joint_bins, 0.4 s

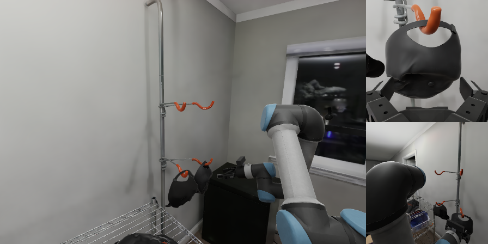R joints -234 -42 119 -215 -31 -38, 612 -254 66, 92 20 -35, 21 -98 -1, 83. Camera 59 636 576, 70 -69 -18, -70 -71 1

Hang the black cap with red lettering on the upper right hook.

128 98 141 174 112 104 255
